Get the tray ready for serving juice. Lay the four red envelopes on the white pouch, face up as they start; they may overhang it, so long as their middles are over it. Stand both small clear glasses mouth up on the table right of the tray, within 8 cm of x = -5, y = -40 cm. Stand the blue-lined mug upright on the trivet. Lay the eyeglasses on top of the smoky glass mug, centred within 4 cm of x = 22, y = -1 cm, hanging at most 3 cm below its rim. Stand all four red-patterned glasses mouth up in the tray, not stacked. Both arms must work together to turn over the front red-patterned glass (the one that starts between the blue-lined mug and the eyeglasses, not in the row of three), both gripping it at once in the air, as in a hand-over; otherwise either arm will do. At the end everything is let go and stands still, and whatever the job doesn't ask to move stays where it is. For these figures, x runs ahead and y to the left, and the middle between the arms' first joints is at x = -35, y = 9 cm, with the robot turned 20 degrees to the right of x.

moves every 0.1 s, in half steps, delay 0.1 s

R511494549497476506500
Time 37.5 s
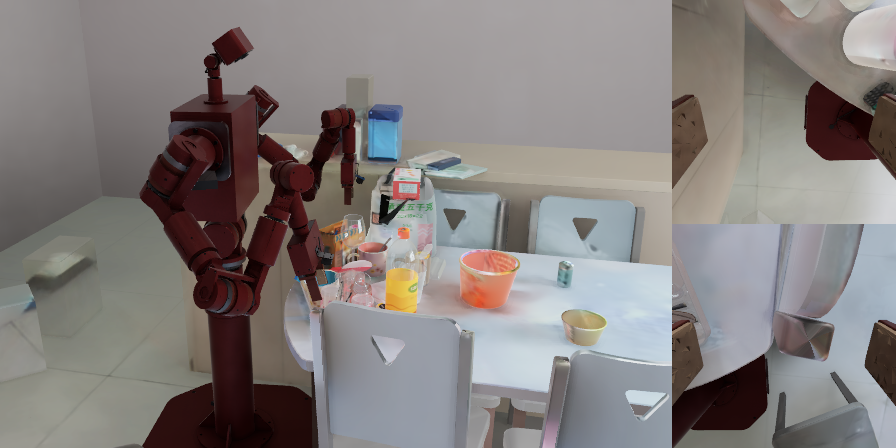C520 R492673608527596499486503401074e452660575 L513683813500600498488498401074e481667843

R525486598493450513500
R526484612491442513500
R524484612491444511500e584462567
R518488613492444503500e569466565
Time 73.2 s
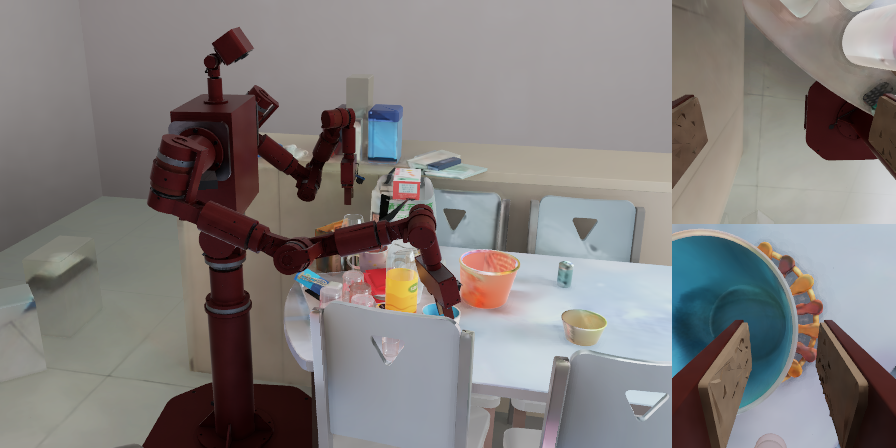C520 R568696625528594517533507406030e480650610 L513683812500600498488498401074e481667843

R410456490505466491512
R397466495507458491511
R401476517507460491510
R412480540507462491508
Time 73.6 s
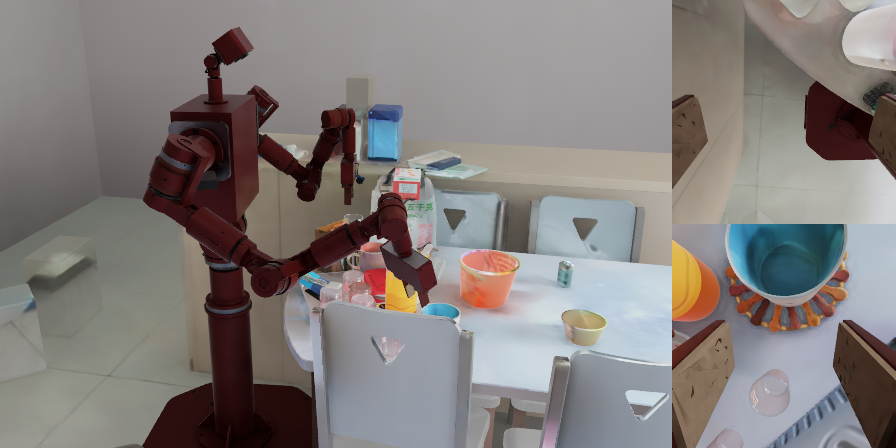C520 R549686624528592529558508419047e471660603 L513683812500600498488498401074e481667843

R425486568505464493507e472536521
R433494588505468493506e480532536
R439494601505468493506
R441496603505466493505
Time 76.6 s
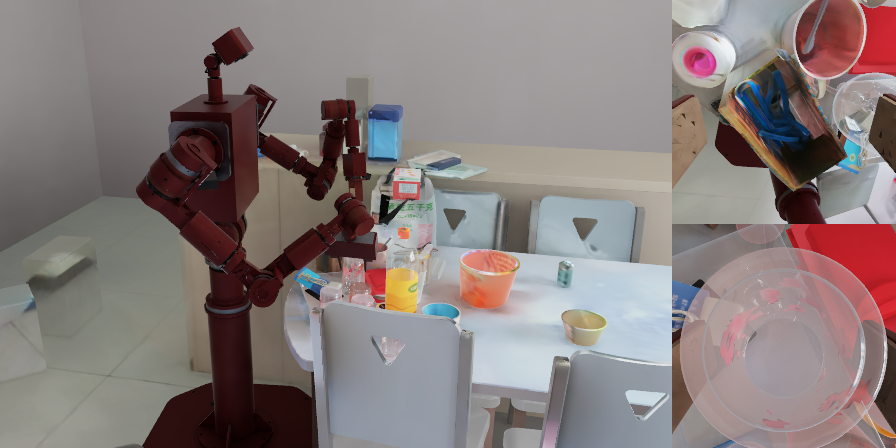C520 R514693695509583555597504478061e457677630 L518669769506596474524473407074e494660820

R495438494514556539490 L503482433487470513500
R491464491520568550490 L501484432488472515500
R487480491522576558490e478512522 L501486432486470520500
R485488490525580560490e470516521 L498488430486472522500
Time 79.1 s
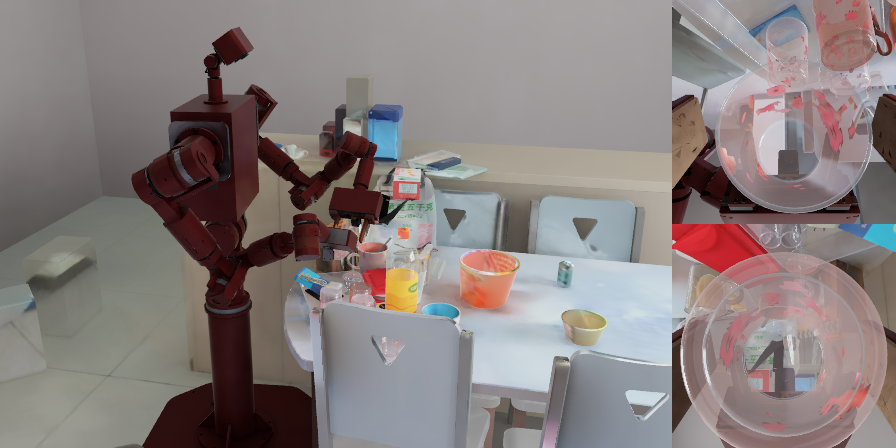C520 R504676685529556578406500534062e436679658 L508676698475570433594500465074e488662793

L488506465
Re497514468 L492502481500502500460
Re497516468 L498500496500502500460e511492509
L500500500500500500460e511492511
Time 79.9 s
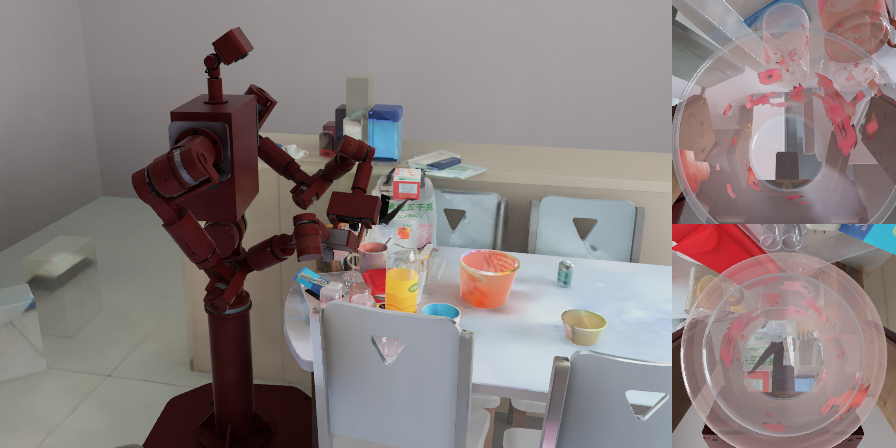C520 R504677685528556578406500534064e435681654 L507677693475570434594500465067e489660792

R500500500500500500507
hold
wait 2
R488476465498498498500 L503498508
R474452430498496496500 L506500515
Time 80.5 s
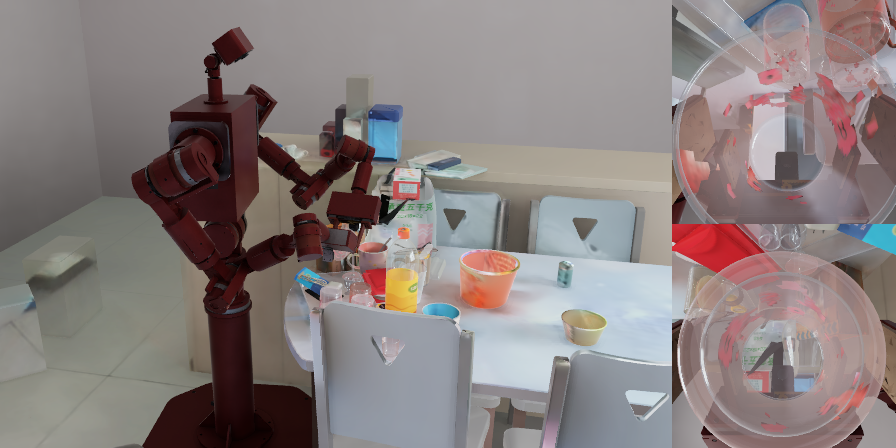C520 R503676684528556578406500534075e436682652 L507677694475571434593500464067e489660793

R479472438485472469500e533512414 L507500513498512482490
R487496453474450446500e517518396 L507500511494524466490e522484532
R488508459469442439500 L509500507493536451490e524482538
R490512463467440433500 L511502505491544435490
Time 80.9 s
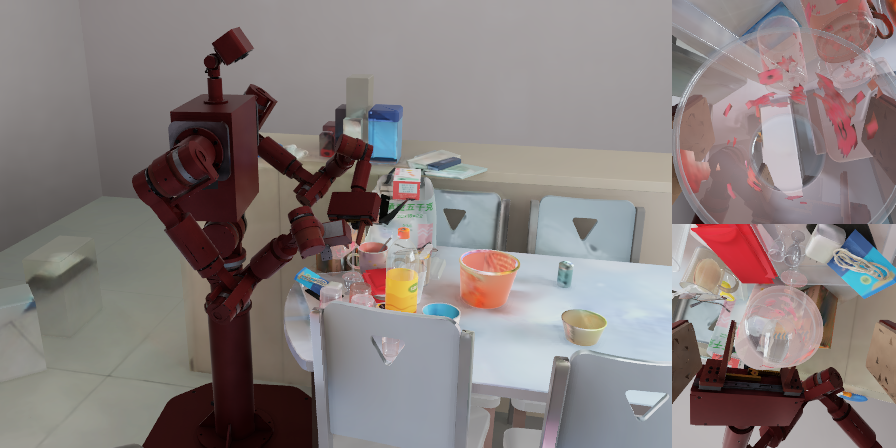C520 R499671672524560577405530506075e441683636 L508677696479573435586482452067e492659797

R490514465467438433500 L508500501488550429490
R490514465467436435500 L508502499490556425490
R493516469467436435500 L508502499494556422490
R493518471469434437500 L508502497496556424490
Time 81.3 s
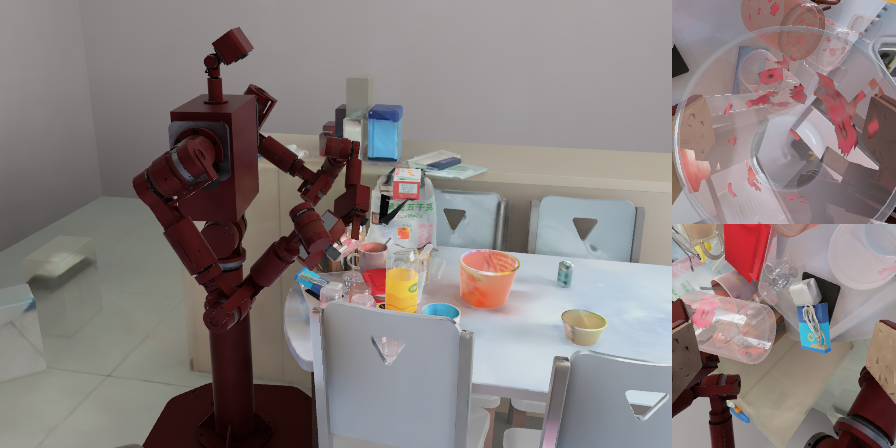C520 R496675664520567571443567452075e442684619 L510677696494575434537440429067e494657803

R493520475471432439500 L508502495500556424490
R495522476471432439500 L508502495506556423490
R496524480472430443500 L508504495512556422490
R498526482470426445500 L507504493514554422490
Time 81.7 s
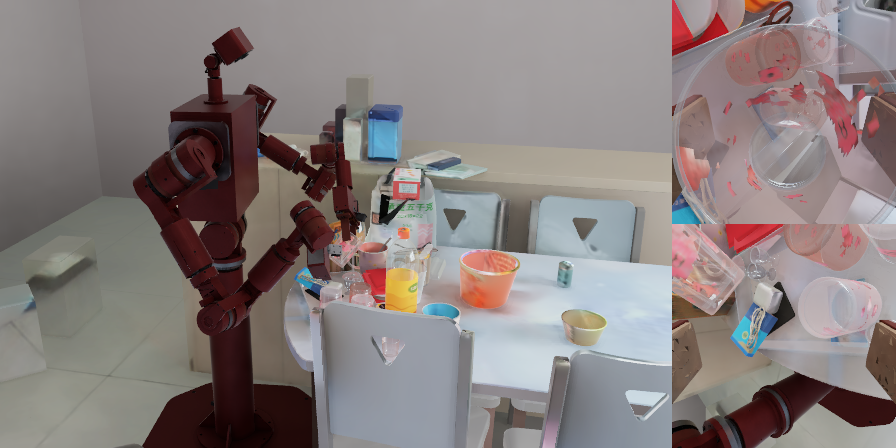C520 R495679659517574565513564424075e441682605 L511678695509575435465441427067e497654807

R500528486472426445500 L507508491516552426490
R501530488474428446500 L507512491518550428490
R501534494475432450500 L506536495516544444490
R502536500475436452500 L504556498516538458490e495508507
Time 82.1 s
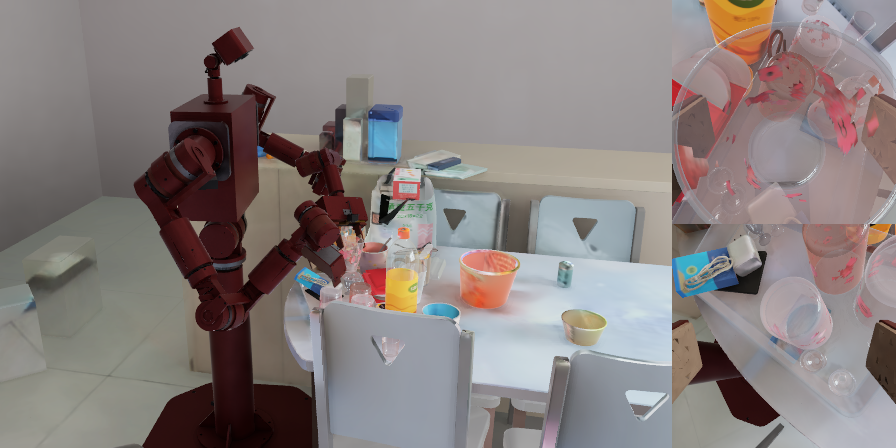C520 R495686657514580558576529441075e441680595 L512681693525573437416484448067e500649808

R506548515484448462500 L502572500510520477490e483530506
R509560529489460473500 L500584500503506494490
R506536519495480489500 L500578500
R502508504 L498568500
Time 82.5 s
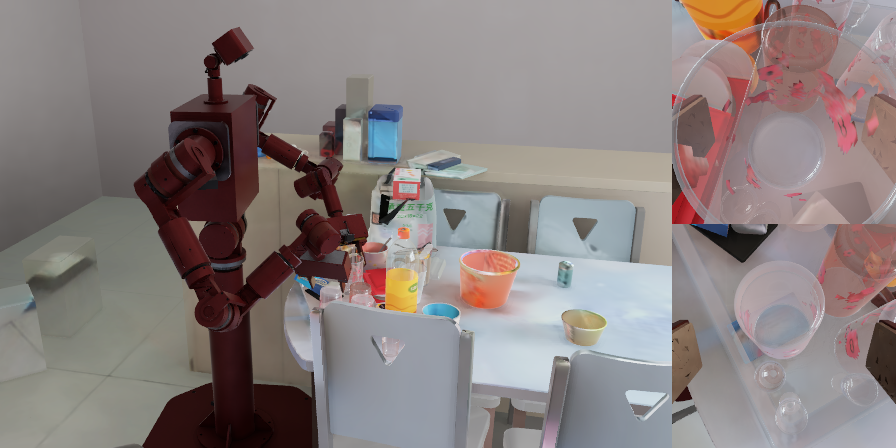C520 R496695660515583554596501472075e439679592 L513697693527573437408500460067e497654809

L498548500
L500530502
L500514502
hold
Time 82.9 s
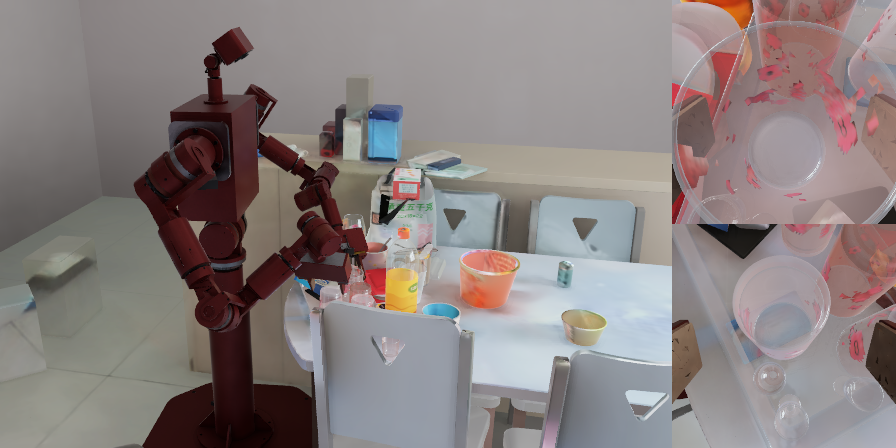C520 R496696660515583554596501473075e438680592 L513706693527573437408500460067e494658810

hold
hold
R501514512 L502500500500500500514
R503528526 L500500500500500500508
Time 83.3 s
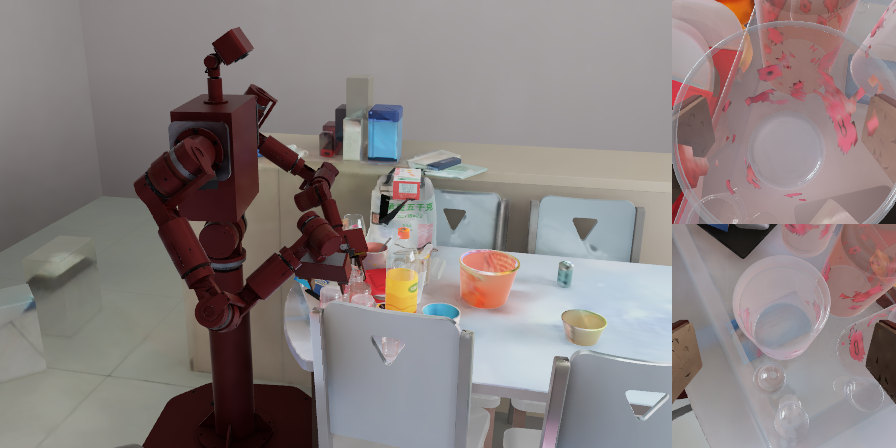C520 R497697661515583554596501472075e438680592 L513706693527573437408500460068e494658810

R505534528
R507536523
R507536523 L500466500
R505536524 L500432500
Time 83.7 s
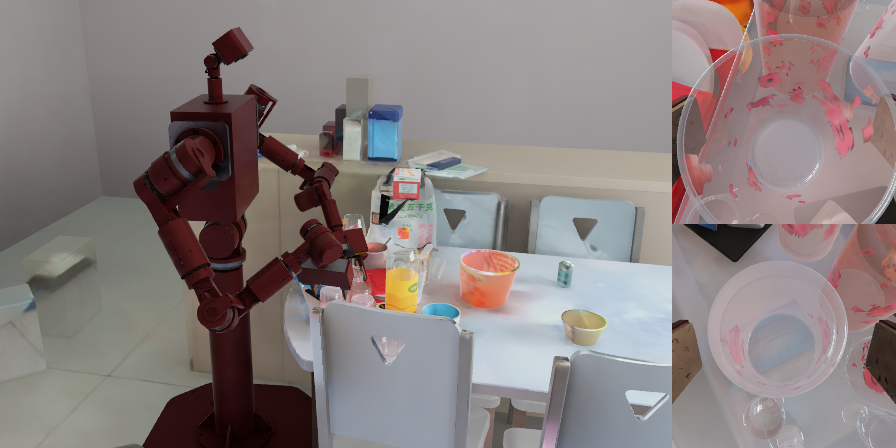C520 R498704666515583554596501472075e437682595 L513705693527573437408500460075e494658810

R502520514500500500460 L498428504497492508500
R500504504500500500460 L497436510492484517500
R502500500500500498460 L498444514490480521500
R500500500500500500460 L500448514490478523500
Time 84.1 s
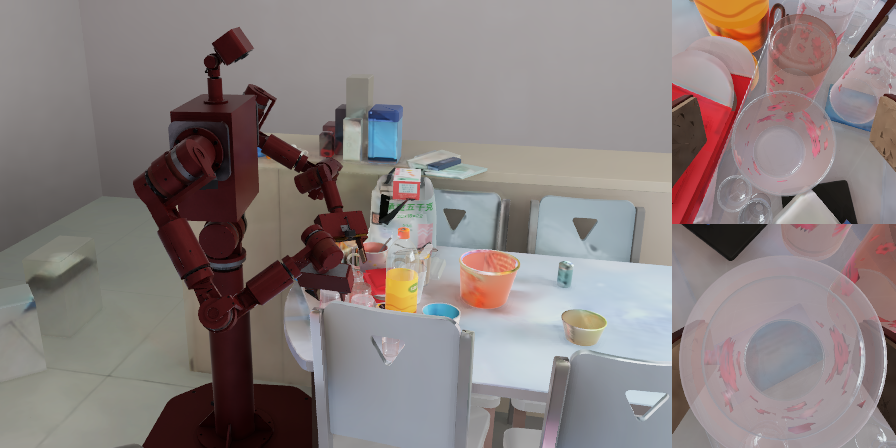C520 R498707669515583554596501472061e436683597 L512691695526573437412491453075e497654811

R500466500500500500460 L500456514490472533500
R500430500 L502464516491468543500
R502406500500508504490 L502468516491468545500
R502394500503516510490 L502470516489466547500e490516497
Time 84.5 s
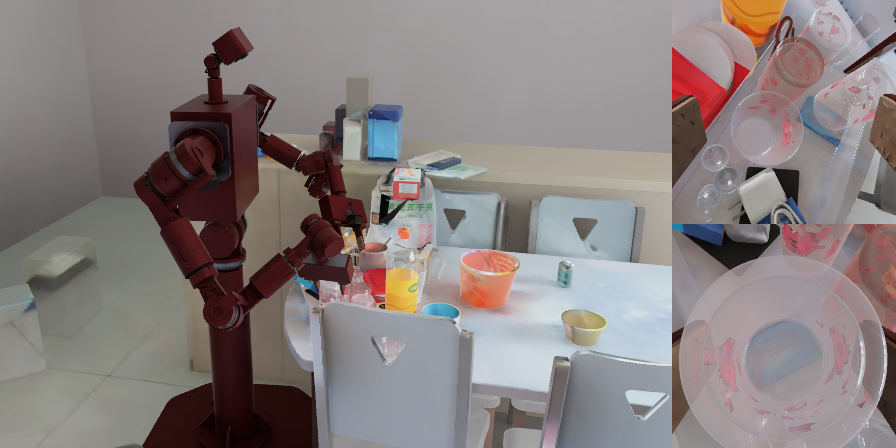C520 R498698668515583553596502471061e441681598 L513681698520574436432464437075e498654811

R503412506511534523490 L502472516489464547500e487520495
R503436510516550536490 L502474514489464549500
R506462515523564546490 L501478512491466549500
R506480519528574553490 L501482512493466549500
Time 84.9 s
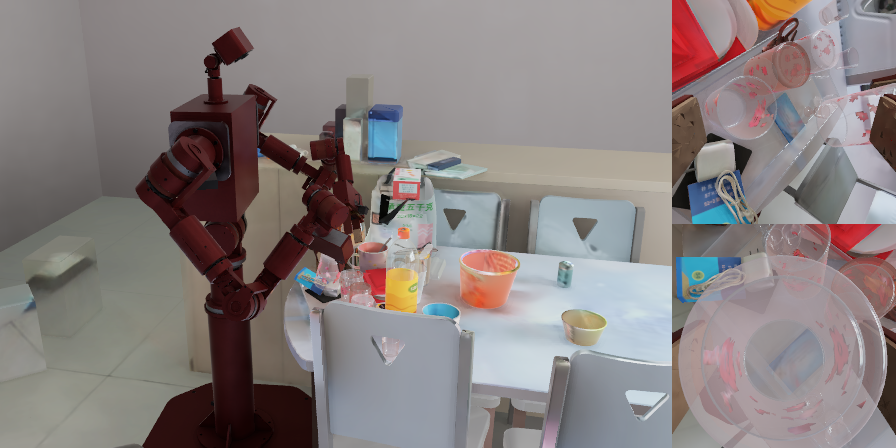C520 R499681670514581557578526443061e451678606 L514675702510575434470439426075e496656811

R504488520528576557490 L499484512495464547500
R506492521528578557490 L499484510497464547500
R506494521529578559490 L499490508499464548500
R504494520531576561490 L497494508501464548500
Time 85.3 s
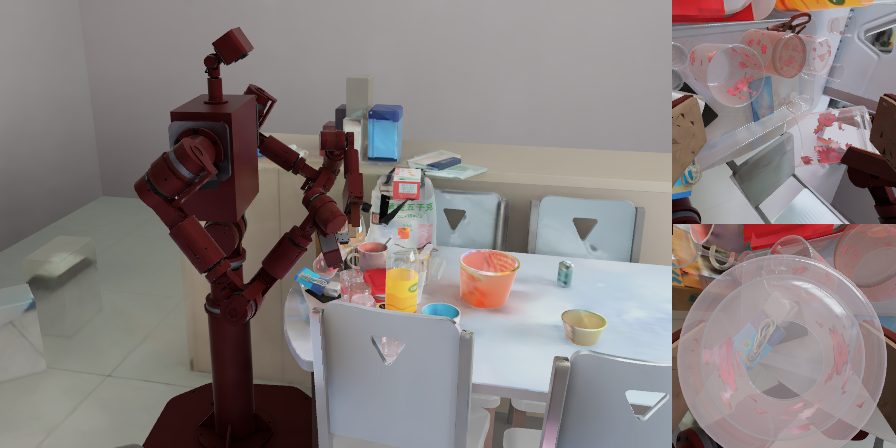C520 R500678674517575564514563423061e448681618 L514671704501575433516434426074e495657809

R504496520531572563490 L497498506501466548500
R506496521531572565490 L496500504503466550500
R506496521531570567490 L494502503505464550500
R504500522534568569490e476502559 L494506503507466549500
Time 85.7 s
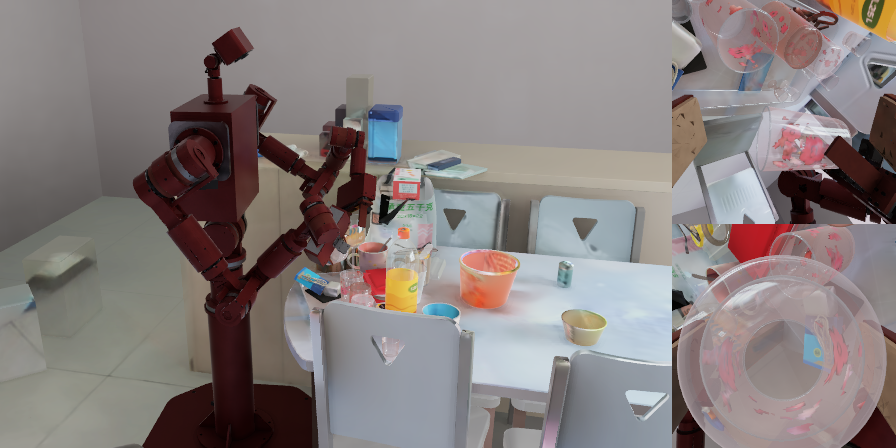C520 R502677678520568570441566453061e444683632 L513671705491574434559450436074e494658806

R506500521536566569490e472500557 L494508503507466549500
R506500519536566569490 L494506501507466549500
R506500519536566571490 L494508503507466549500
R506502519536566571490 L494508503507466549500
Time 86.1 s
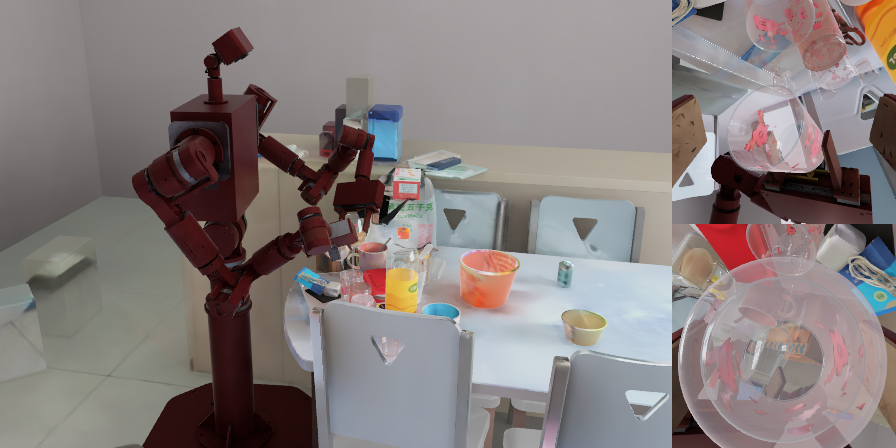C520 R503677683524560576404525510061e439683645 L512672706480573434587483455074e494658803

R503500512520536538490e476502521 L496504500505482528500e502498504
R498500504505506506490e490510485 Le507494507
hold
hold
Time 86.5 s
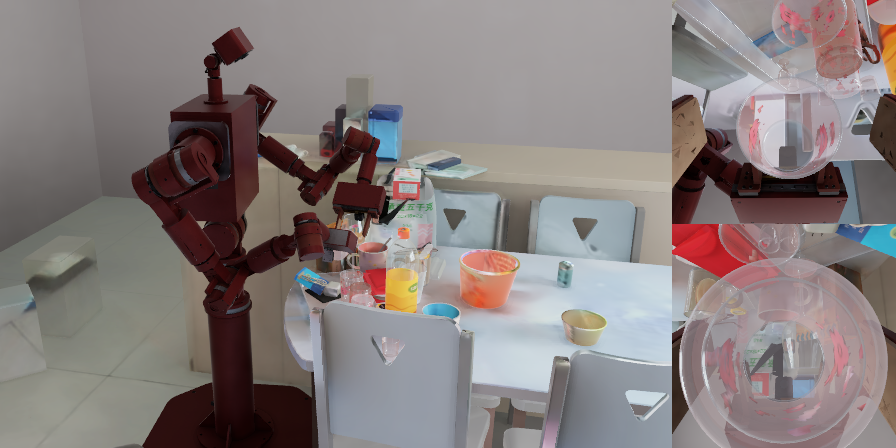C520 R504677685528557577406499534061e435682651 L511673706475571434593500464074e493659803

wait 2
L494506481
L486514463
Re497510474 L484512460
Re496512466 L486510461
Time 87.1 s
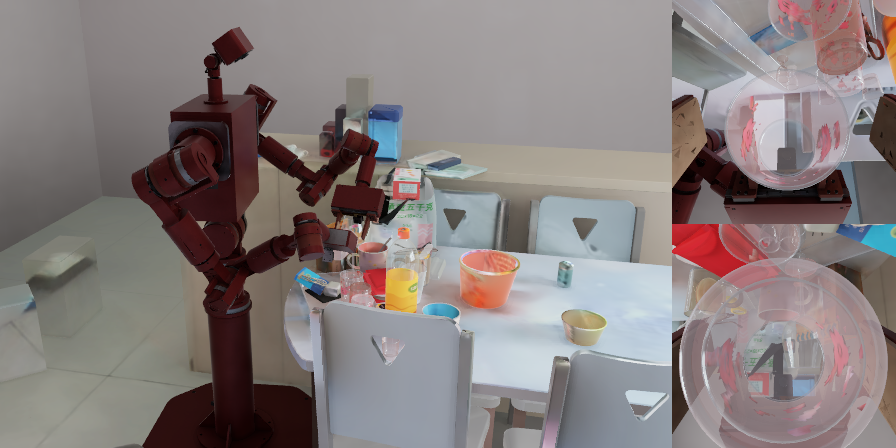C520 R504677685528556578406500534061e435683651 L510675701475571434593500464074e493658800

L486508463e505488489
L486506465e510486495
L494502481500500500460
Re497508476 L498500496500500500460
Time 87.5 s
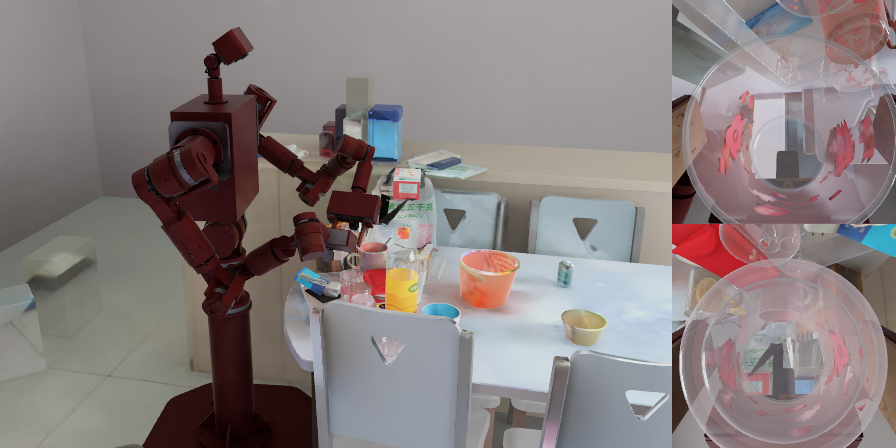C520 R504677685528557577406500534061e435684648 L507677694475571434593500465070e493657797

Re498508478 L500500500500500500460
L500500500500500500460
L500500500500500500460
hold
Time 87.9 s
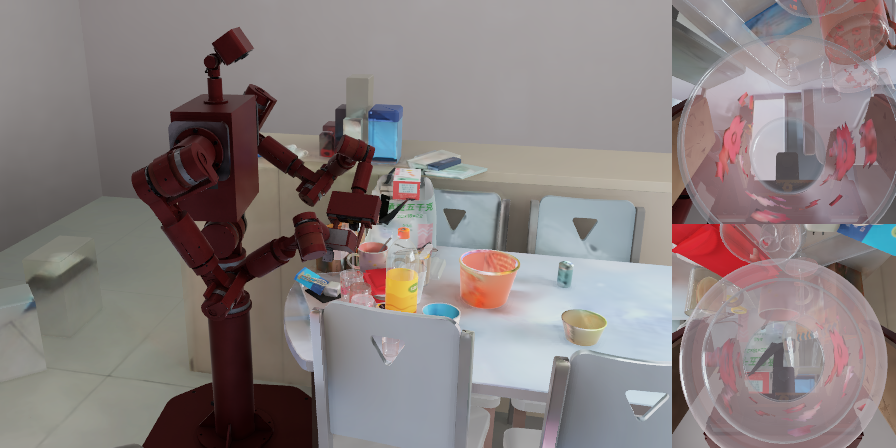C520 R504677685528557577406500534061e434684646 L507677694475571434593500465066e493657797

hold
hold
hold
R500500500500500500514
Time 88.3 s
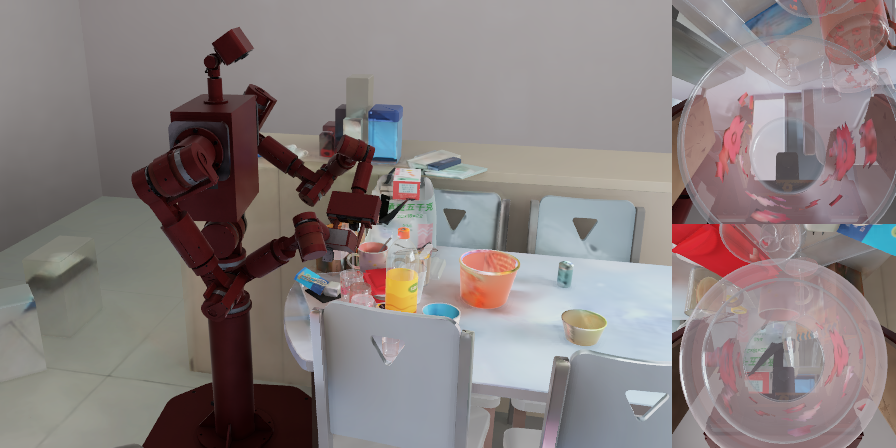C520 R504677685528557577406500534061e434684645 L507677694475571434593500465066e493657797

R500500502500500500514
R500500500500500500507
hold
hold
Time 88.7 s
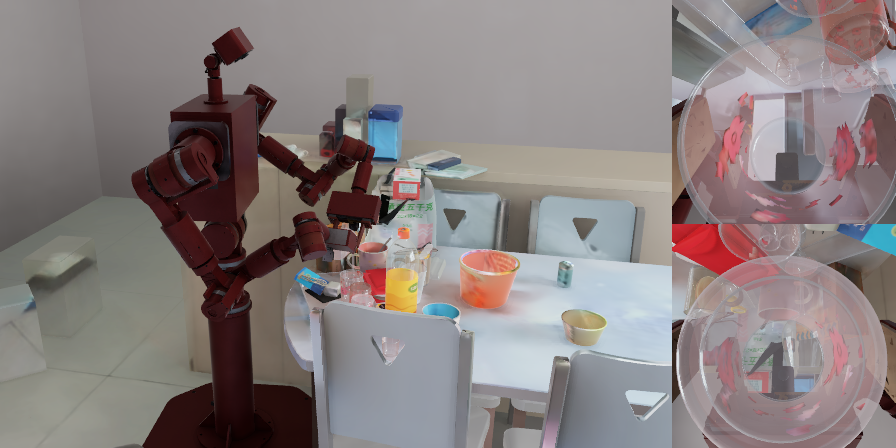C520 R504677685528556578406500534076e435684644 L507677694475571434594500465066e493657797

hold
R488476465498496496500 L503500508
R476452430495494492500 L506500515
R489472439480472466500 L503500514497508488490
R503498457465450441500 L499500508495518474490
R510510465461444434500 L490502499493536451490e512488521
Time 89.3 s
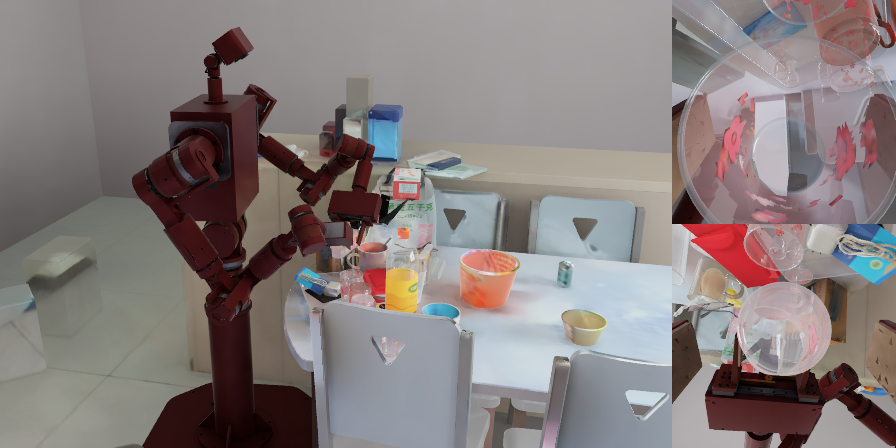C520 R501671674526560576404521517075e441684635 L508677696476571434592493460066e494657799

R513514468458440430500 L483500490488552429490e512488521
R513516472458438430500 L483500488488554423490
R513516474458436432500 L482502486490554423490
R516520478459434434500 L480502486494556422490
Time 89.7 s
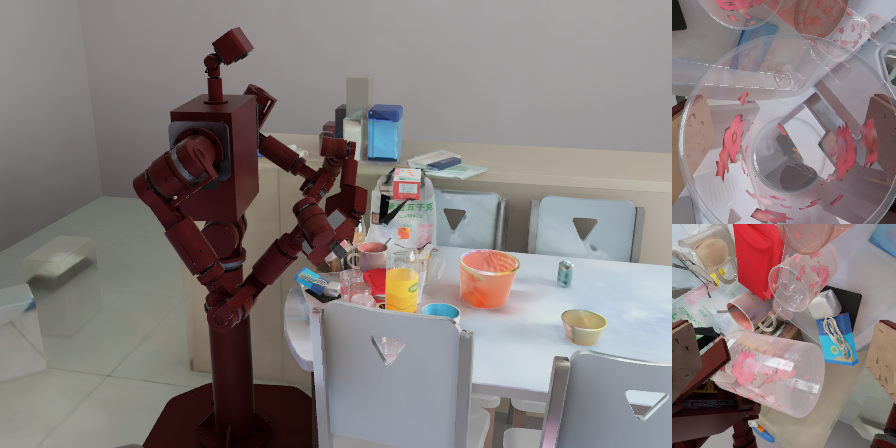C520 R503674668526568568434564461075e444683618 L504677694490575434554448433066e495655803

R516522482459432436500 L480502484496558422490
R517526486457430440500 L480502482502558423490
R519528490458428442500 L480502482506556423490
R521530494458426444500 L478502480510556423490
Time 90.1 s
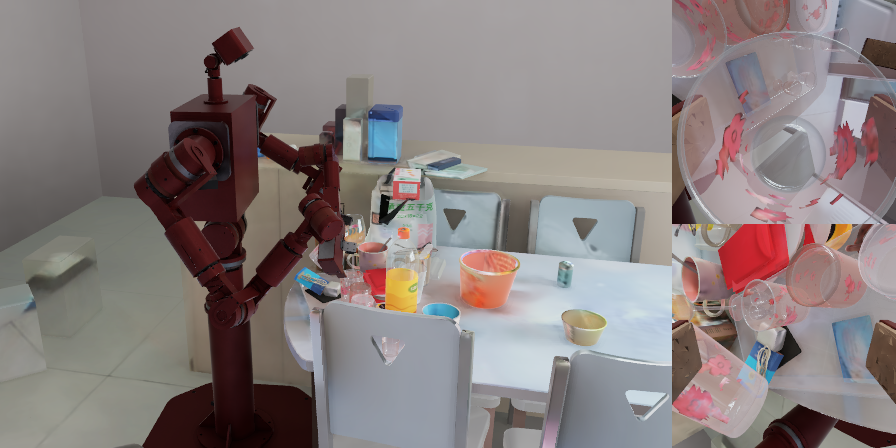C520 R507680665527576559503561421075e446680604 L499678690506575434483436425067e497652803

R522532496458426446500 L478504478516556422490
R522536502460430450500 L480508478516552424490
R523538506463432452500 L480512478516550428490e506472465
R524552518472446463500 L486534485518544442490
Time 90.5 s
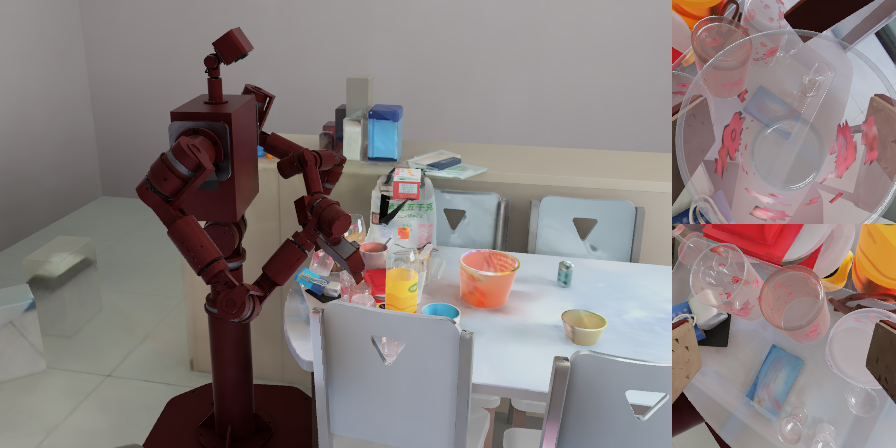C520 R511688665528582551567521429075e449676596 L495680686523574437424473441067e501645798

R525564529479458472500 L491556491516538458490
R512538521491478487500 L496572496510522477490
R502508504 L500582500505506493490
L500578500
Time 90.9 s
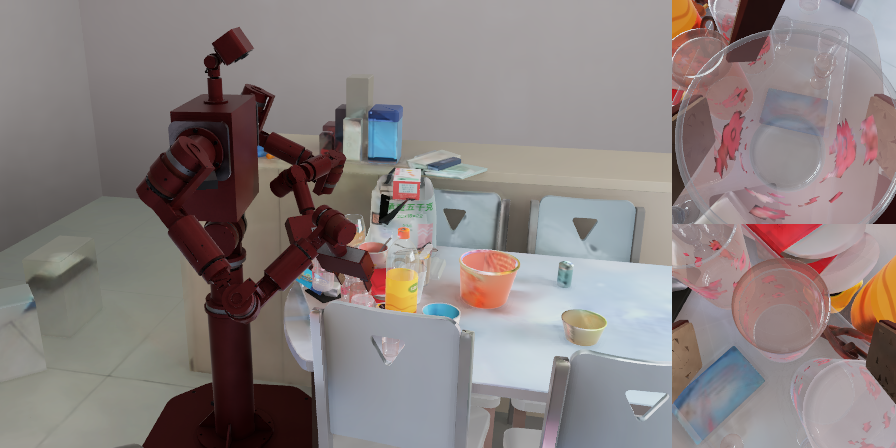C520 R515697668529583548585501447075e449676595 L493692684528573437409500460067e500645795

L500570500e473550513
L500548502e477540511
L498530500
L500514500
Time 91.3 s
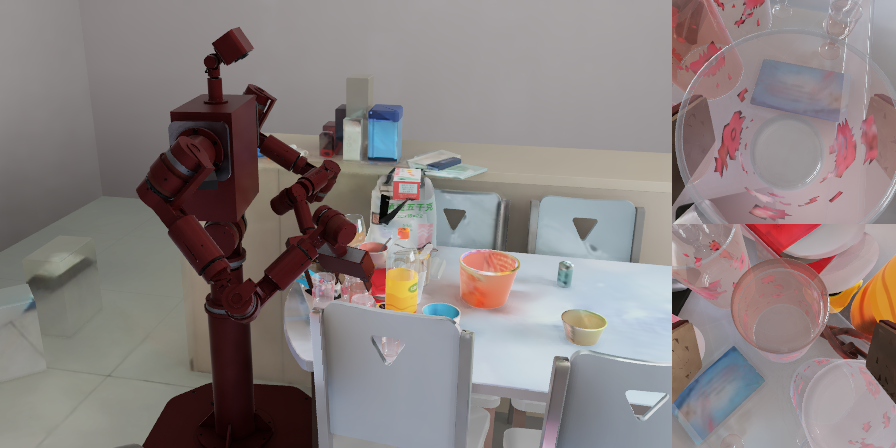C520 R515697668529583548585501447075e449676595 L493705684528573438409500460066e495653797

hold
hold
hold
R506522515 L500500500500500500514
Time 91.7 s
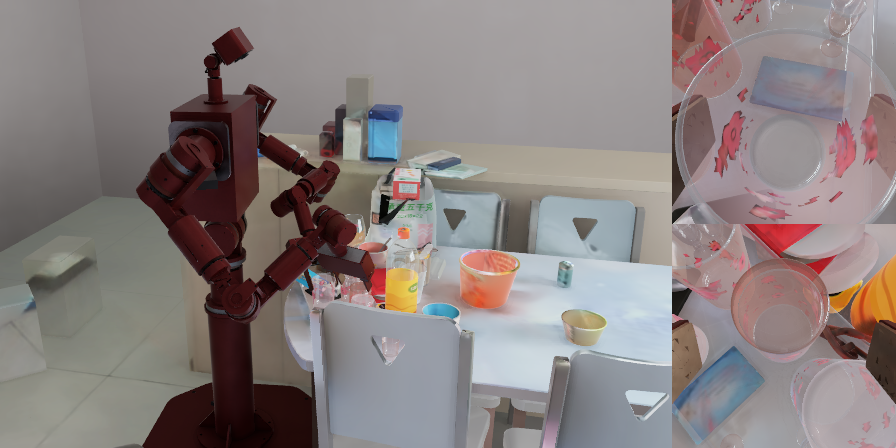C520 R515697668529583548585501447075e449676595 L493706684528573438408500460066e495654797

R511546529 L500500500500500500508
R516552533
R517552530
R508528517500500500460 L500466500
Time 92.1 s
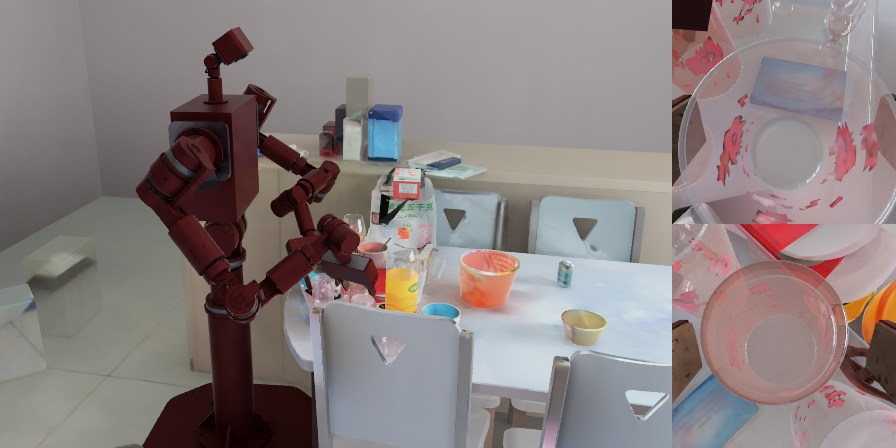C520 R519705673530583548584501446075e449678598 L493706684528573438408500460075e495653797

R500506504500500500460 L500432500
R500500500500500500460 L501426508495492507500
R500500500500500500460 L502432518490484515500
R500468500500500498460 L505440524491478525500
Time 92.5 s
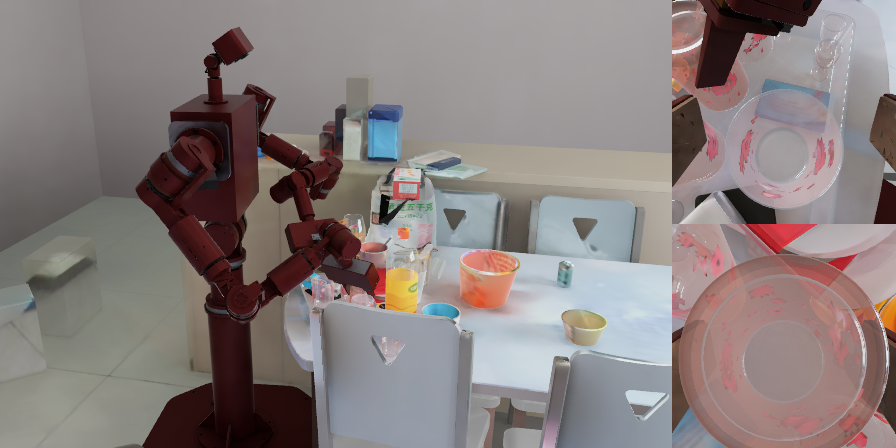C520 R519708675529583548585501447062e449678600 L492693685527572436410495456075e498650797

R500434500 L511446527491474531500
R502412500502506504490 L517456530488468540500e493520527
R502402500505512508490 L522464536487464548500e488530534
R498412504512528517490 L524468540488462554500
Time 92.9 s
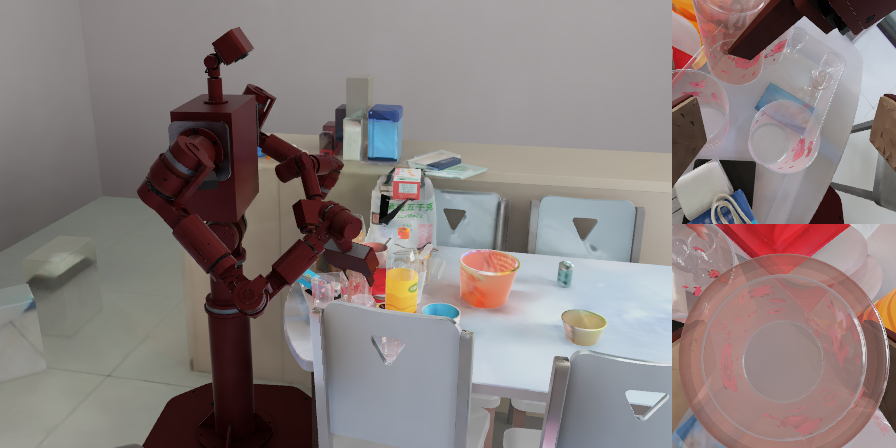C520 R519694674529583547582503443062e454675601 L496681691522573436427468439075e498651803

R495426507521542528490 L526470539488462554500
R487456509530556539490 L526472537490462553500
R483478512537568548490 L526472535490460553500
R481488512540570550490 L524476532492460553500e485524510
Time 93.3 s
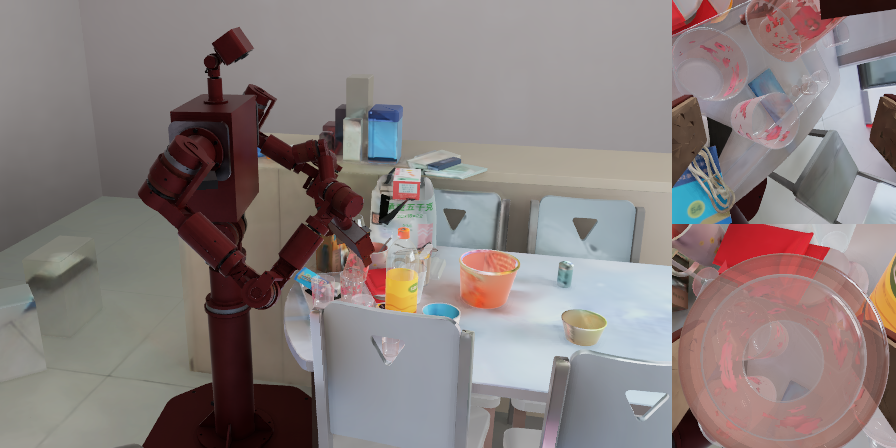C520 R517680676528581552551534421062e459673608 L501674699510574434467440427075e497655810

R479492512540570552490 L521482528494462553500e484522504
R479494512540570554490 L516488520498462553500
R479494512540570556490 L516492516500462552500
R479496512538568558490 L515496510502462554500
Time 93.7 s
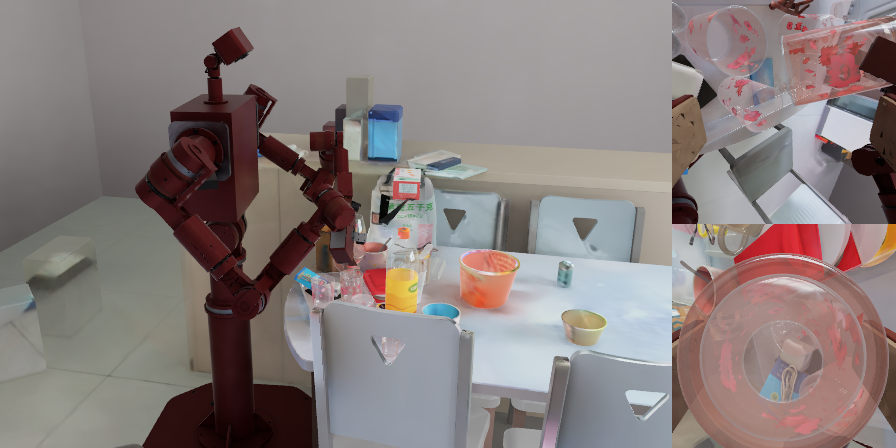C520 R513678679527575561483566427062e452679619 L506671705500574433518434427074e494658811

R481496514539564560490 L513498509504460554500
R481498514539562562490 L510502503506462554500
R479500512539562564490 L510508499508464553500
R479500514541560566490 L508508499508462553500
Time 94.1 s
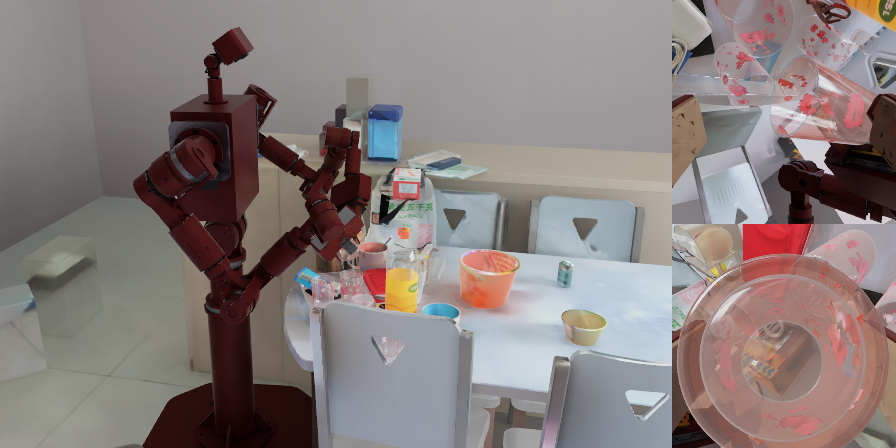C520 R509677681526568568424558471062e445683632 L509671706489574434564454438074e494658808

R479500514541558566490 L508508499508462553500
R479500512541558566490 L508508497508464555500
R481500512542558568490e457502549 L508508497508464555500
R489500509522530538490e476504519 L504504498505480530500
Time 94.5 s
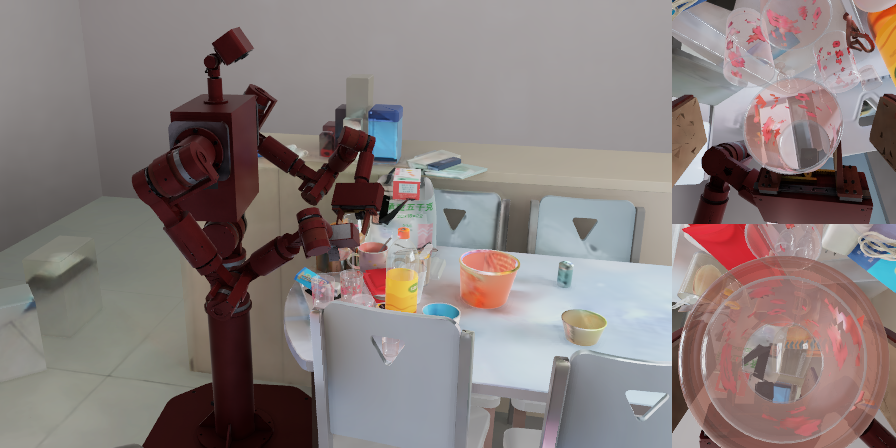C520 R505677684527559576404511526062e437683645 L511673706477571434591492460074e494658805

R496500502505504506490
hold
hold
hold
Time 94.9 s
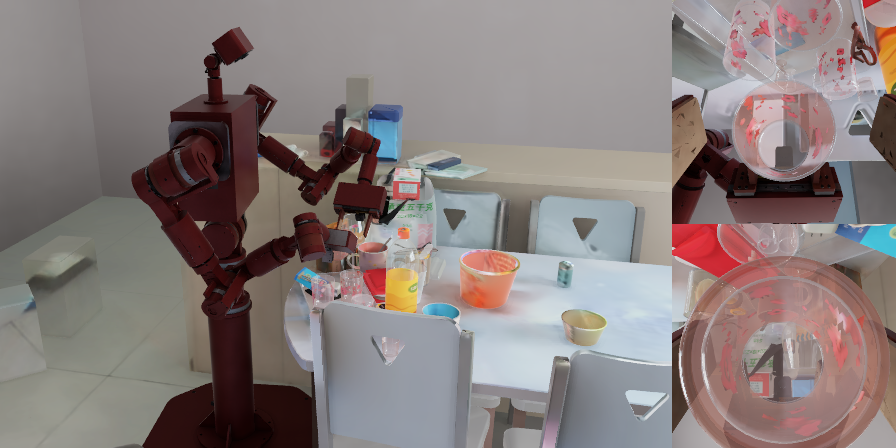C520 R504677685528557578406499534062e434684647 L512674706475571434594500465074e493658803

hold
L492506483
L484512464
L481512458
Re499508472 L482510460
Re499510468 L484508464e505490489
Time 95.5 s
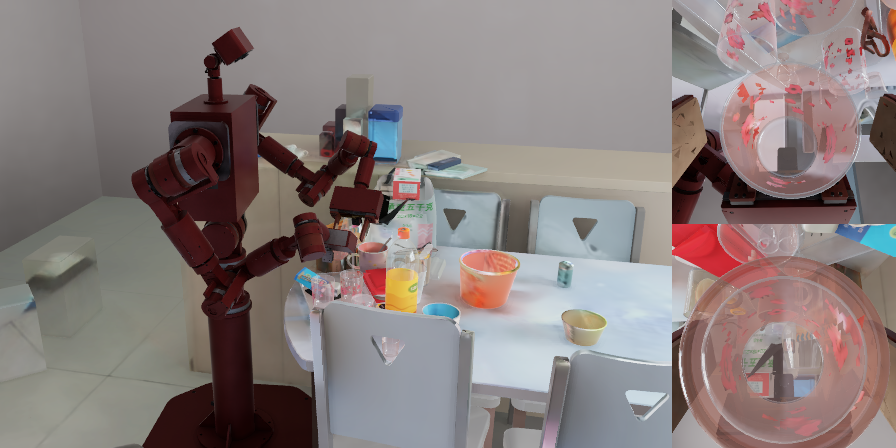C520 R504677685528556578406499534062e434684647 L508675699475571434593500464074e493658799

L486506465e509486493
L494502481500500500460
L500500496500500500460
L500500500500500500460
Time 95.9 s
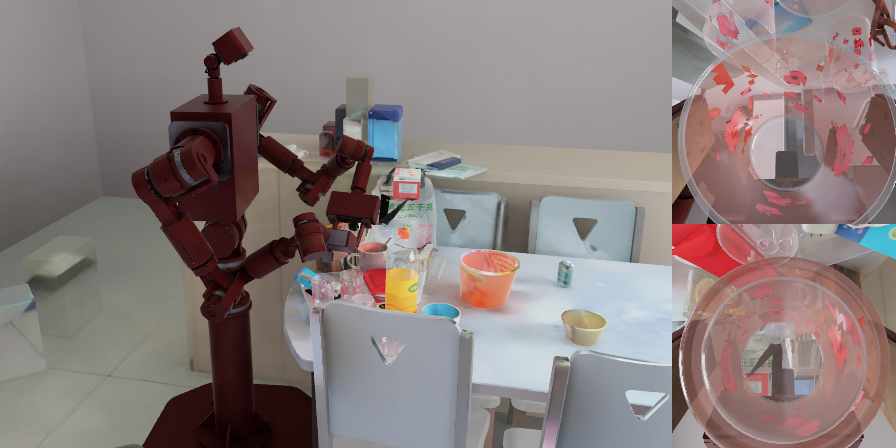C520 R504677685528557578406500534062e434685644 L507677694475571434594500465067e493657797

L500500500500500500460
L498500500500500500460
R500500500500500500514
R500500500500500500513
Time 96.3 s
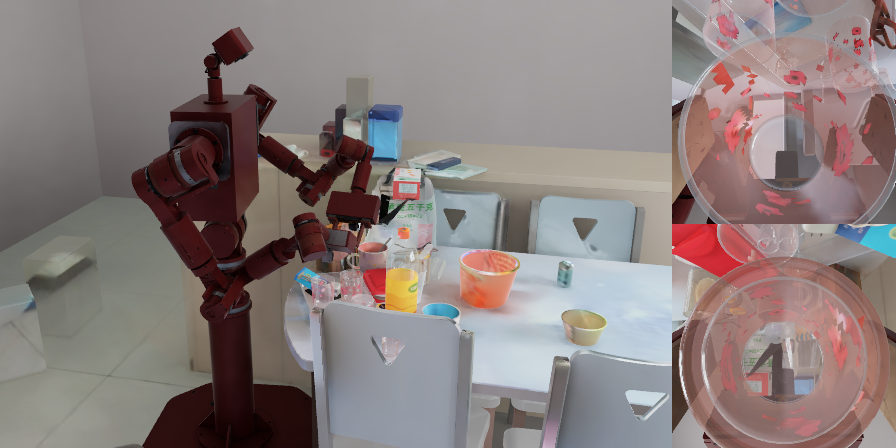C520 R504677685528556578406499534065e434685644 L507677694475571434594500465067e493657797

R500500500500500500506
hold
hold
hold
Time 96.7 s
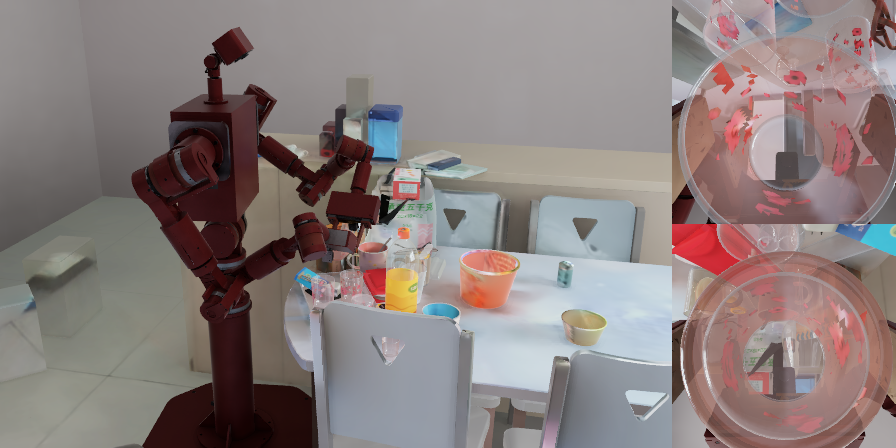C520 R504677685528556578406499534075e435685643 L507677694475571434594500465067e493657797

hold
R488476465498498498500 L503500508
R476452430498496496500 L506500515
R489472433485474471500 L507500511497512486490
R504496443472452447500e528500406 L511500505493522473490
R510506447469444439500e523496401 L511500491489542451490e517478512
